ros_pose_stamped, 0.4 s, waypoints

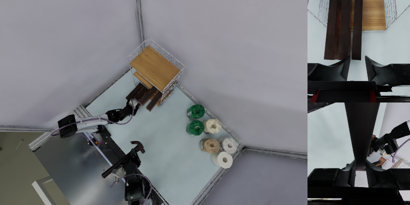R 136 -10 241, 8 66 -74, 8 74 67, 29. L 334 253 84, 83 14 -54, 16 -99 -1, 47. Camera 295 -15 1124, 16 19 -97, 77 -64 0
right_pose: {position: {x: 0.1362, y: -0.0102, z: 0.2407}, orientation: {x: 0.054, y: 0.932, z: 0.358, w: 0.022}}
right_gripper: {position: 0.0292}
left_pose: {position: {x: 0.3344, y: 0.2534, z: 0.0843}, orientation: {x: -0.875, y: -0.069, z: -0.477, w: 0.044}}
left_gripper: {position: 0.0466}

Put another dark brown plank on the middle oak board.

right_pose: {position: {x: 0.1367, y: -0.0097, z: 0.2408}, orientation: {x: 0.054, y: 0.930, z: 0.363, w: 0.025}}
right_gripper: {position: 0.0000}
left_pose: {position: {x: 0.3517, y: 0.2586, z: 0.0643}, orientation: {x: -0.875, y: -0.069, z: -0.476, w: 0.045}}
left_gripper: {position: 0.0465}
